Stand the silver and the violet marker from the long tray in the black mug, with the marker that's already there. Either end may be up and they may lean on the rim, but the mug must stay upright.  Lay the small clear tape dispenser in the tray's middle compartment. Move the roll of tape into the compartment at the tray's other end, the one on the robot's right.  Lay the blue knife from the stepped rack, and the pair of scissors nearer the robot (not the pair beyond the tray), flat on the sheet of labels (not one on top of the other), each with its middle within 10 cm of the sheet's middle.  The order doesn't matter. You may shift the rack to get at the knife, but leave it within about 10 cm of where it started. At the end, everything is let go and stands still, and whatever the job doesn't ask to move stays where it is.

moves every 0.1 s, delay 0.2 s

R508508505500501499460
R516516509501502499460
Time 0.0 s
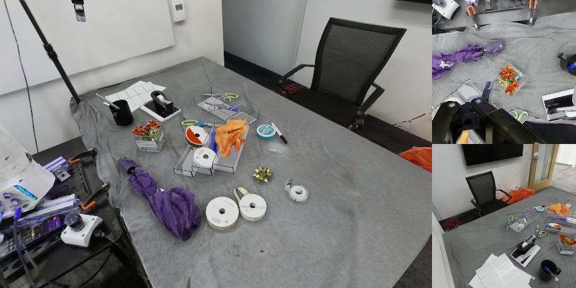C542 R402536421485597483453508588088e330472349

R525525515501504498460
R532532517501506498460
R536534518501507498460
R538535517501507497468
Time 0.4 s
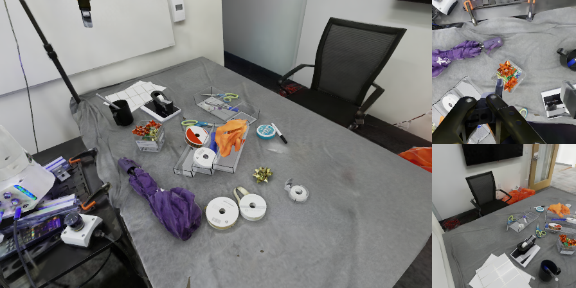C542 R405539424486598484453508588066e331472350

R538534517501507497477
R538533517501507497487
R529523512500505497500
R530522512500505497500
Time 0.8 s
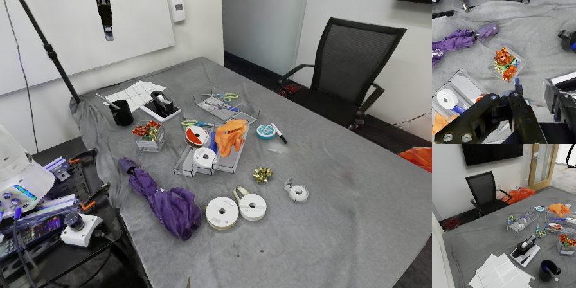C542 R415551430486598486459507591027e339471357

R532522515501506496500
R536524518501507496500
R531518514500505497500
R532520515500505497500
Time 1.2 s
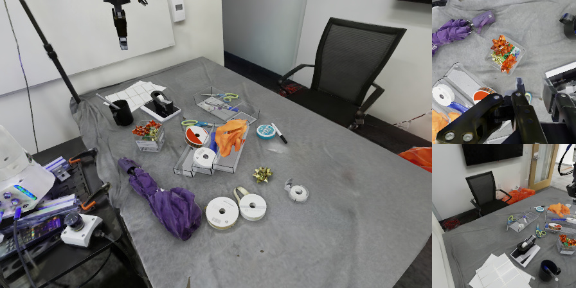C542 R422559434487598488463506593025e346471361

R535522517501506497500
R539525519501507497500
R532520514500505497500
R534521515500505497500
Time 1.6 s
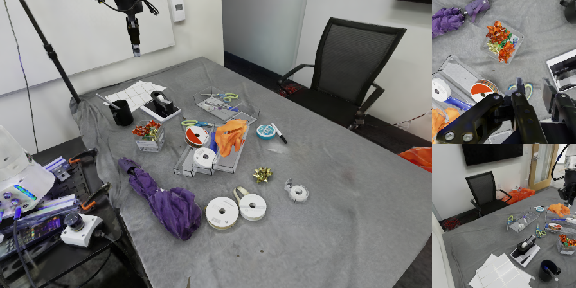C542 R430566438489599490467506594025e352472365

R536523517501506497500
R539525519501506497500
R532520514501505497500
R534522515500505497500
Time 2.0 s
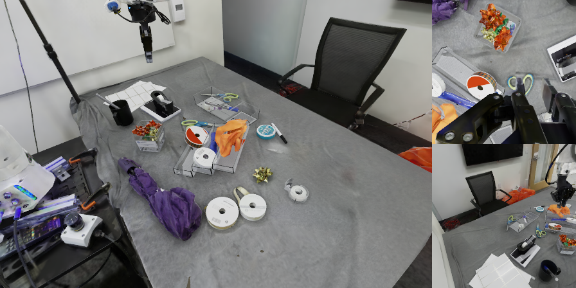C542 R437574443490599491471505595025e359474370

R536523517501506497500
R539526519501507497500
R533520515500506497500
R534523516500505497500
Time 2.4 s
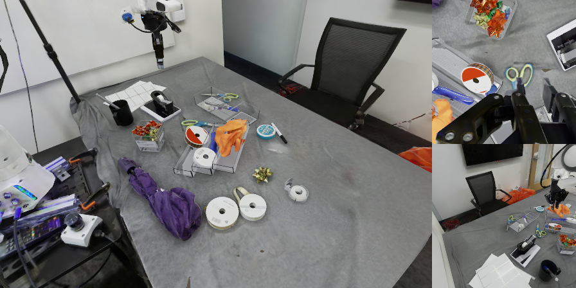C542 R445581447491599493475505597025e367477375

R536524517501505497500
R539527520501506497500
R533521515501505497500
R535523516500505497500
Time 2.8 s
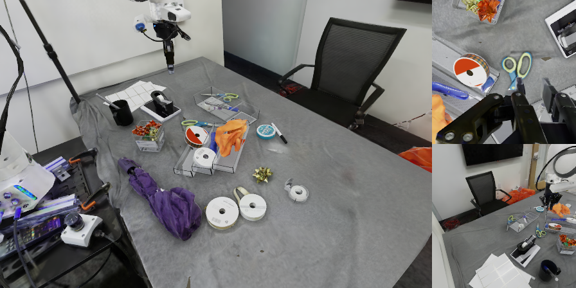C542 R452589452492600494479504598025e374481379

R537524517500505497500
R540527520501506497500
R533521517500505497500
R534523517500505497500
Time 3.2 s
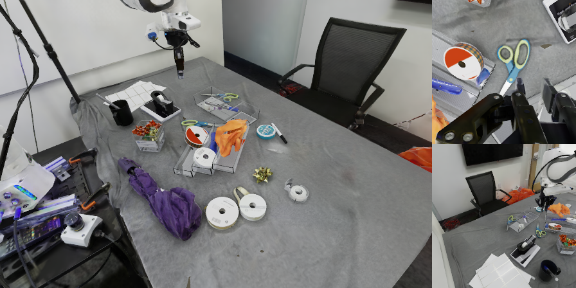C542 R460596456493600496483503598025e381486384

R536525519500505497500
R540527521501505496500
R534522517500504496500
R534524518500504496500
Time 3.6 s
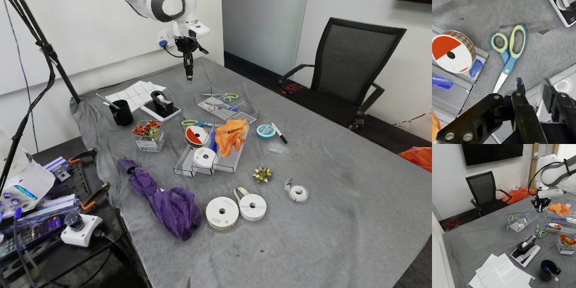C542 R468604460494600497487502599025e388493388

R536525519500504497500
R539528522500504496500
R534522518500504497500
R535525518500504497500
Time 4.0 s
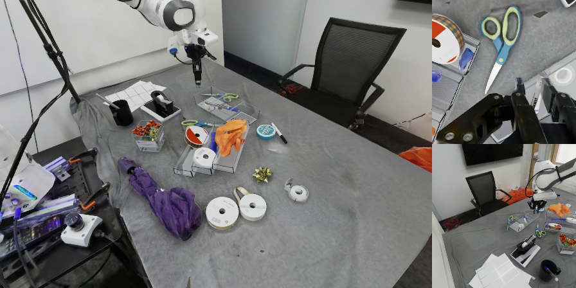C542 R475611464495600498489501599025e394501392

R537526519500504496500
R540529521500505496500
R533523517499504497500
R531527516499504497500
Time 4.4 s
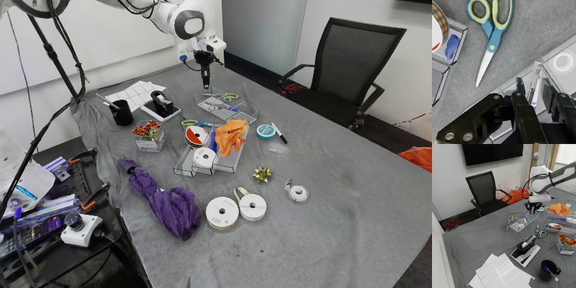C542 R483619469497600500492500600025e399511397

R530531515499504498500
R524524511498503498500
R519528508498503498500
R515529505498502499500
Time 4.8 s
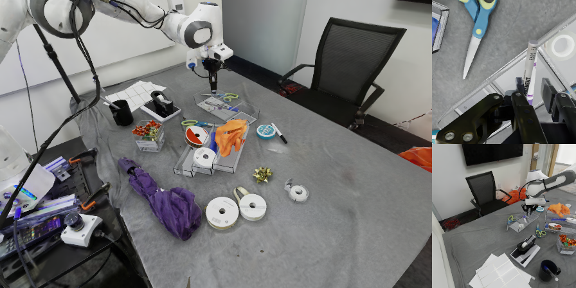C542 R490628473499600501495499600025e404522400

R511525504498502499500
R510523502498502499500
R508520501498501498500
R507516501498501498500
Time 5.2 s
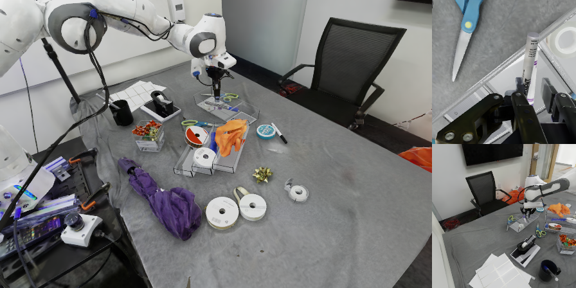C542 R493637475498600501496499600025e406531402

R507511501498501498500
R507508501499501497500
R506507500499501497500
R506506500499501497500
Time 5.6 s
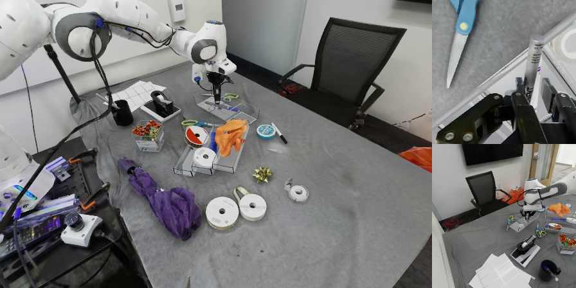C542 R493643475497600501496499600025e407536403

R505506499499501497500
R504507499498501497500
R503507498498501497500
R503507498499501497500
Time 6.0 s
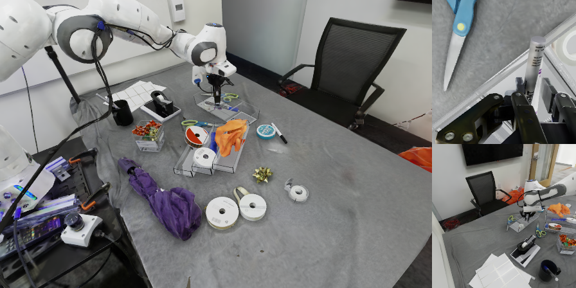C542 R492645475498600501496499600025e407537403

R504504498499502497500
R504502497499502498500
R503500497499502498500
R503499497
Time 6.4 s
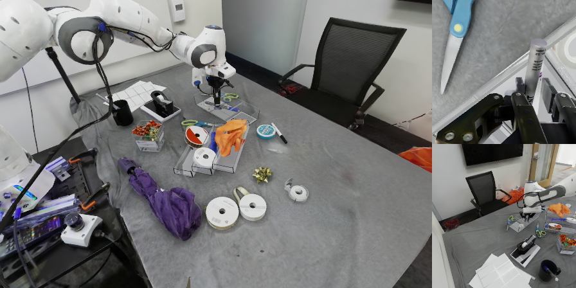C542 R492646475498600501496499600025e407538404

R503499497
R503500497
R501500498
hold
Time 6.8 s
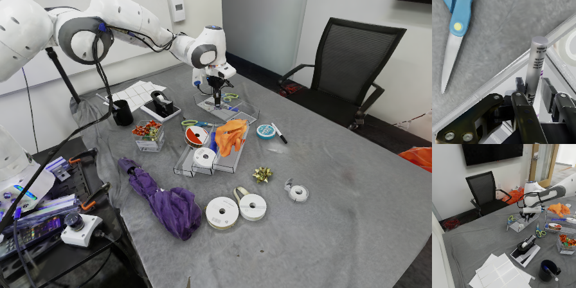C542 R493647475499600501497499600025e407538404

hold
hold
R499498499
R500498499
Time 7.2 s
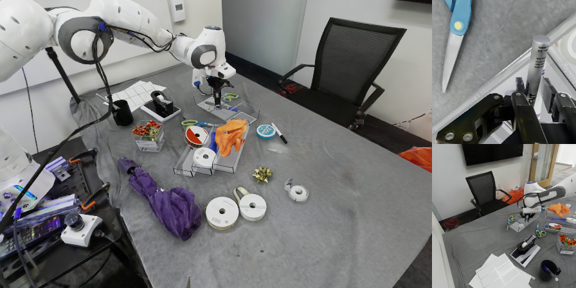C542 R493647475500600500498500600025e407538404

R500498499
R499498499
R499498499
R499498499
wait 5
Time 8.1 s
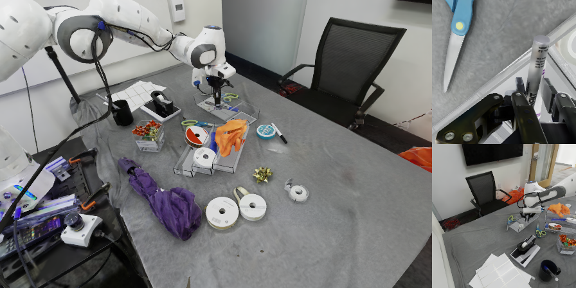C542 R493646475500600500498500600025e407537404

hold
hold
R501500501500499500475
R501500501500499500475
R501500501500499500478
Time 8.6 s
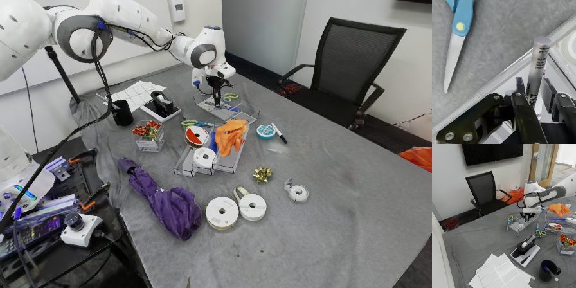C542 R493646475500600500498500600023e407537404

R500500501500499500486
R501500501500499500486
R501500501500499500486
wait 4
R499491500
R498482499
R497465499
R496451498
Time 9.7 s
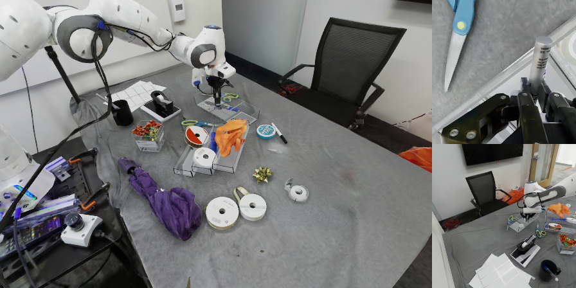C542 R493646475500600500497500600014e407536404

R486440495499500503490
R477434493498500506490
R460433492498500509490
R448434492498500512490
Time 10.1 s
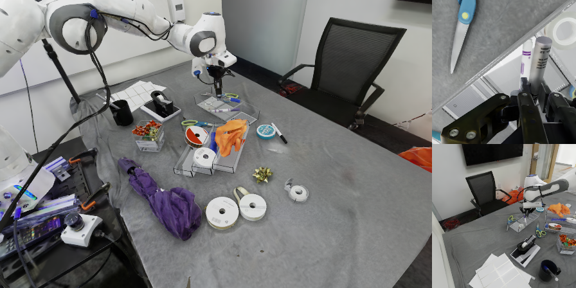C542 R495633476502600501497500600014e405530403

R436440492498500515490
R429444491498500517490
R431456491498500516490
R436466491498501515490
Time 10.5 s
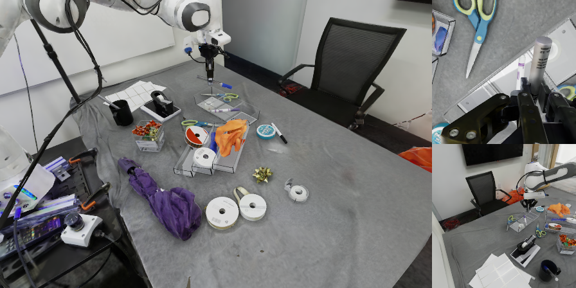C542 R484613476494600498495502600014e401517400

R440474491499501514490
R453483492499502512490
R454485493499502512490
R452484494499502512490
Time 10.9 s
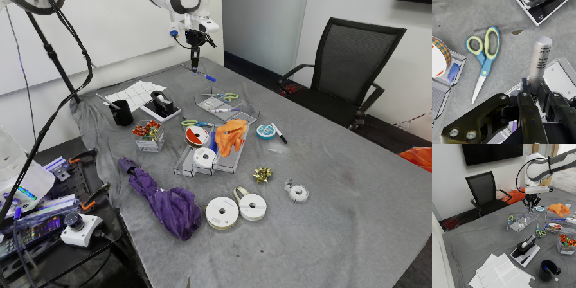C542 R468601475482598496493503600014e396507398

R447482495499502513490
R455484495499502511490
R454483495499502511490
R451482494499503512490
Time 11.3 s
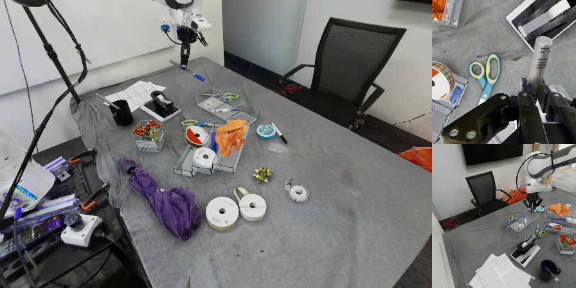C542 R457598474472596494491504600014e393503396

R447481495499503513490
R455484495499503511490
R455483495499503511490
R452482495499503512490
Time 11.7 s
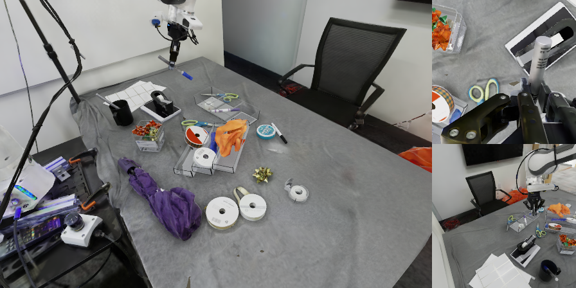C542 R445593474464593492489504599014e391499395

R448480495498503513490
R456483495498503511490
R455483495498503511490
R453483495498503511490
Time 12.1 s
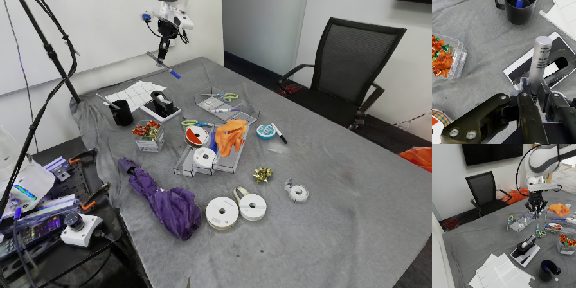C542 R433589473455589491488504599014e388496393

R448483496498503513490
R456485496498504511490
R455486496498504511490
R453487495498503511490
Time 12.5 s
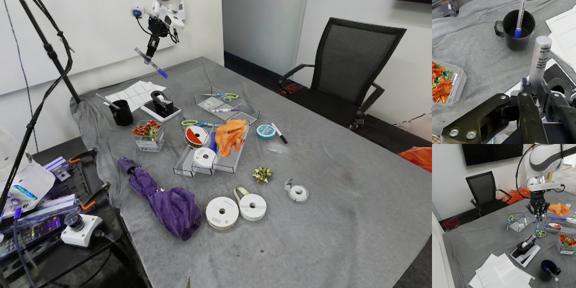C542 R421586473447584489486504599014e385493392

R447486495498503513490
R456488496498503511490
R455489496498503511490
R453490496498503511490
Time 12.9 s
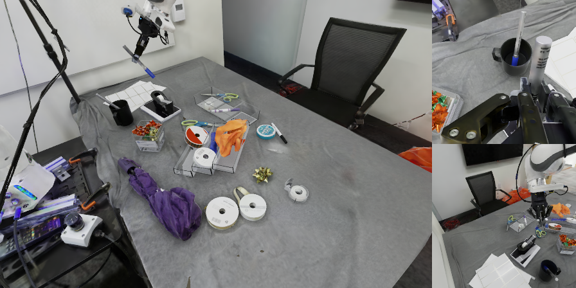C542 R409583472439578487485504599014e383491391

R448491496497503513490
R457492496497503510490
R456494496497503510490
R453495496497503511490
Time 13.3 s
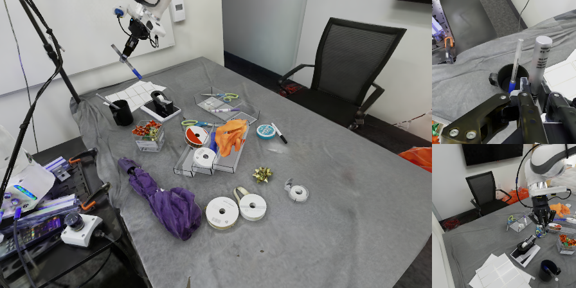C542 R397582472432572486484504599014e381490391

R448496496497503512490
R457496497497503510490
R462507497498503507490
R465516498498504504490
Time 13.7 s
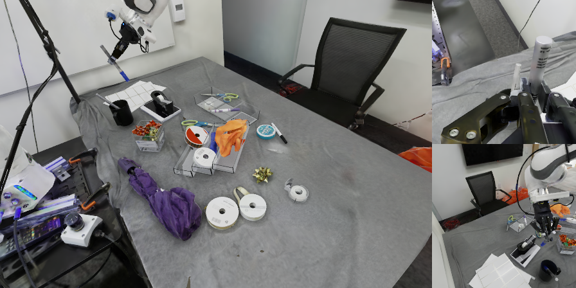C542 R385583471425564484483504598014e380489390

R466524499499504502490
R471522501500504501490
R476522502501504500490
R481519503501504500490
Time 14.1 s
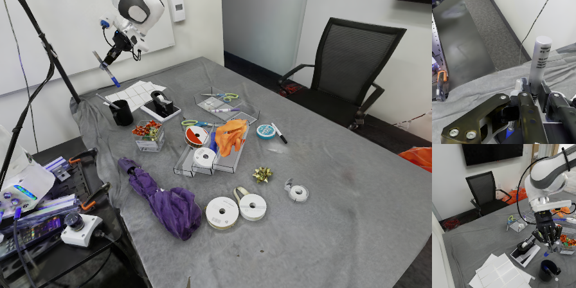C542 R375588470422560482482506598014e378488391

R484518504502504500490
R486515504502503501490
R489511505502503501490
R492510506502503501490
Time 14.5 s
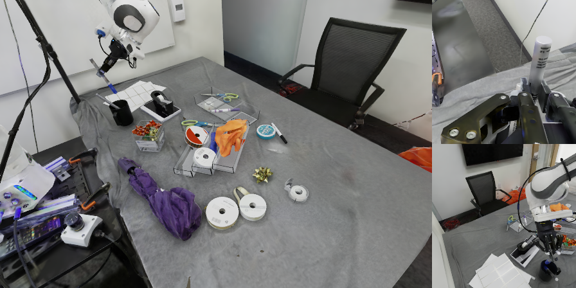C542 R370595469422561482483506598014e377488392

R495510507502504501490
R497510508502504501490
R498511508501503501490
R498511508501503502490
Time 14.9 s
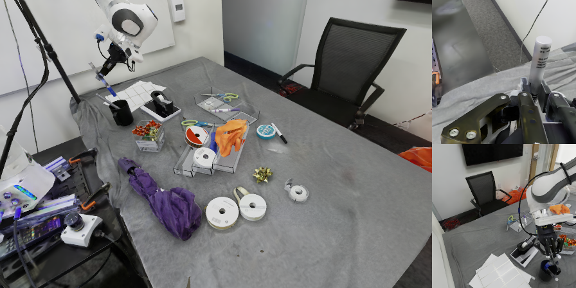C542 R368598468423561483483506598014e377488392

R498512508501503502490
R499509508501503501490
R499506508502503501490
R499504508502503501490
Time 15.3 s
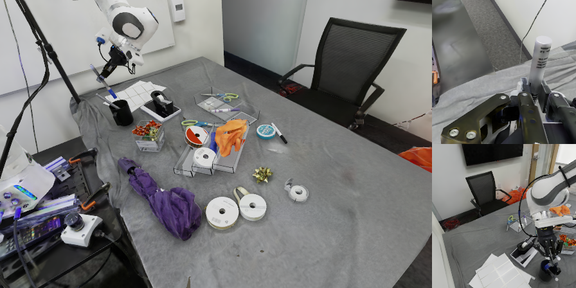C542 R368600468422561483483506598014e378489393

R499502508501503501490
R499502507501503501490
R499502507501503501490
R499502506
R499502504
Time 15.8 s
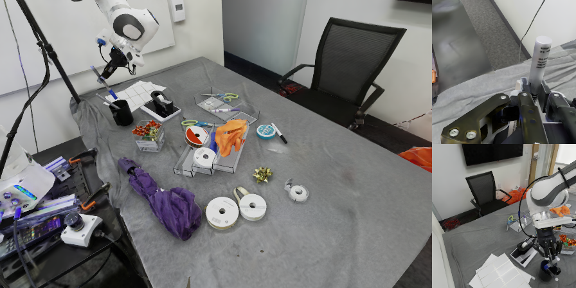C542 R368601469422561484484506598014e379490393

R499501502
hold
hold
hold
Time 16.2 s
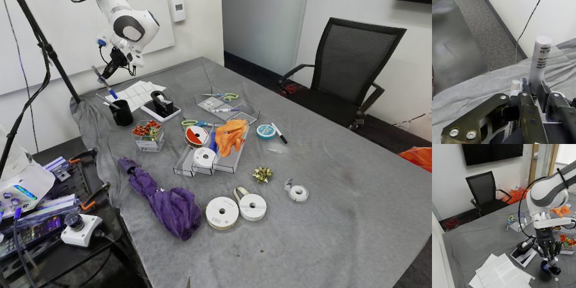C542 R368602470421560486486505599014e379490393

hold
R501505499
R503511499
R505520498
R506527498
R507531498
R508532498
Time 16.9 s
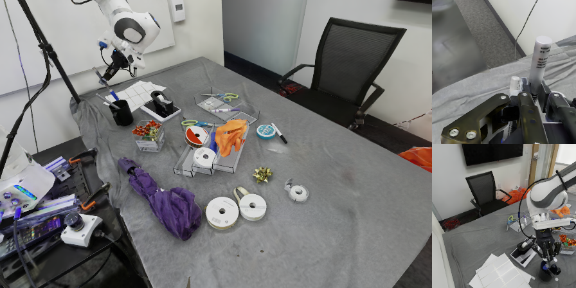C542 R369605470421560486487505599014e380491394

R507524499
R508521500
R509518501500497499490
R510517501500497499490
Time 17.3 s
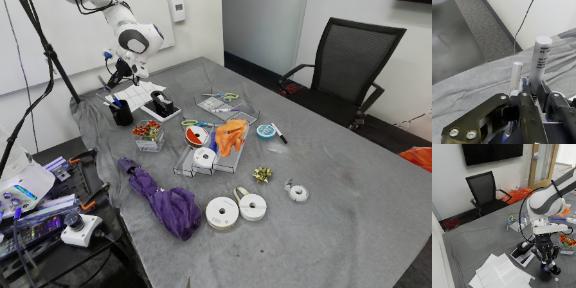C542 R370613470421559488488505599014e383495397

R509513501500497499490
R508512501500497499490
R508511502500497499490
R508511502499497499490
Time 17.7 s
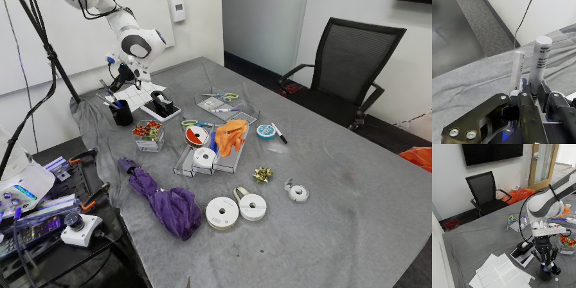C542 R371617470420559488488504599014e385497398

R508512502499497499490
R508512501499497499490
R507511501
R507508501
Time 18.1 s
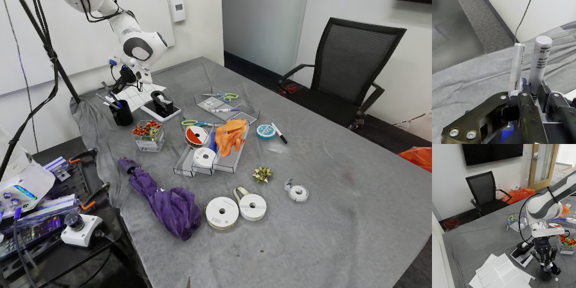C542 R371620470421559487487504599014e386499399

R506505501
R506503501
R505503501
R505502500
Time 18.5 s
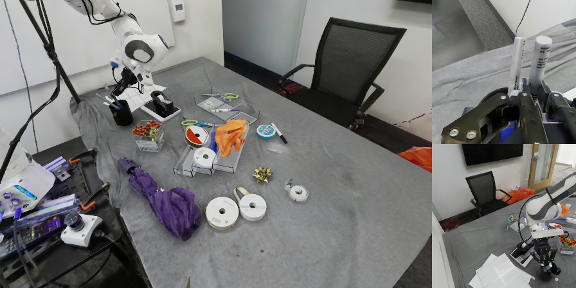C542 R372622470420559487487505599014e387500400

R504502501
R502501500
hold
hold
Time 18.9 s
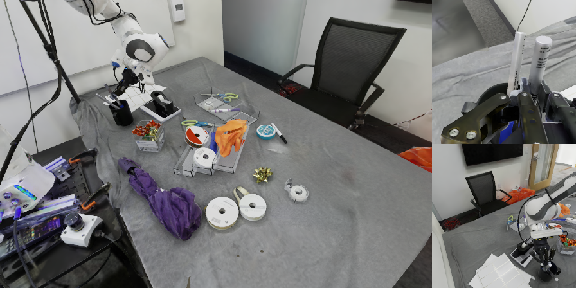C542 R373622470422560486486505599014e387501400

R499498499
R499497499
R499497499
R499497499
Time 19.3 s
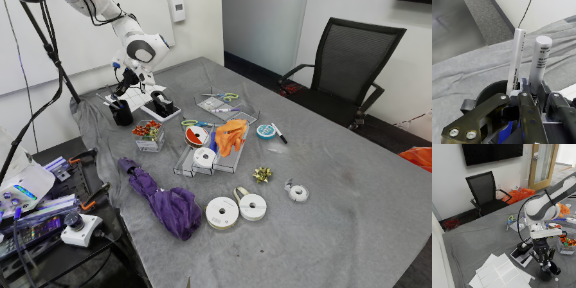C542 R374623470422561485485505599014e387501401

R499498499
R499498499
hold
hold
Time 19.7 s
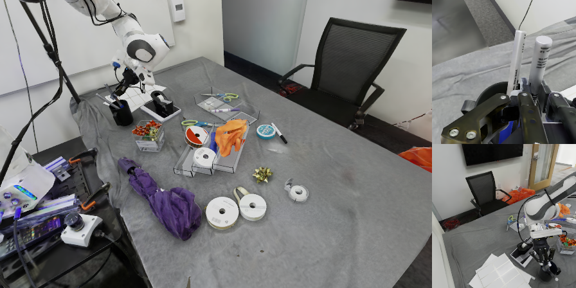C542 R373623470421560485485505599014e387501401

hold
R500499500500501500518
R500499500500501500518
R500499500500501500518
R500499500500501500510
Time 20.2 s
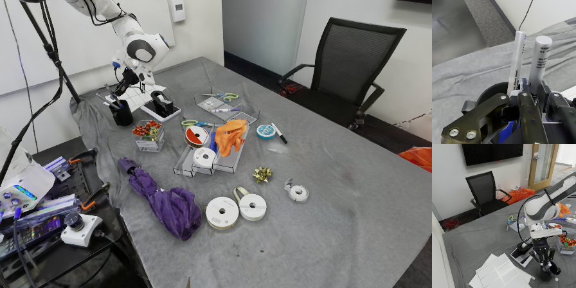C542 R373623470421560485485505599018e387501401

hold
hold
hold
hold
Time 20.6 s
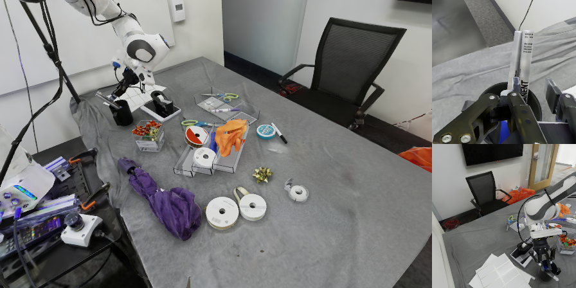C542 R373623470421560485485505599032e387501401

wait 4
R505493501
R512486502
R521473503
R528462505
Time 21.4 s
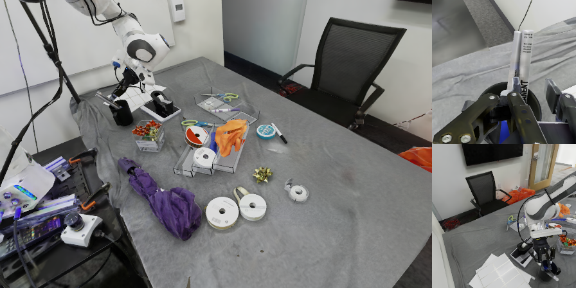C542 R374622470421560485485505599032e387501400

R539455505500500496491
R547453505500499493491
R552465503500499489493
R553478501500499487500
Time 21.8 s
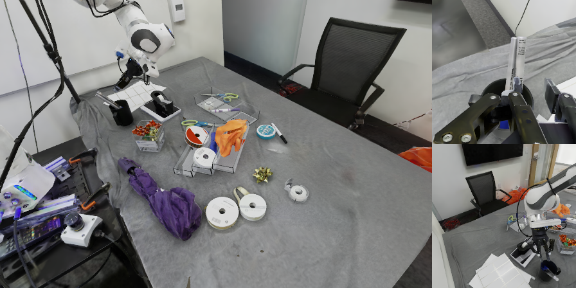C542 R382612472421561487487504599026e387499398

R552490500500499486500
R538497499500499489500
R538504500500499489500
R542508502500499488500
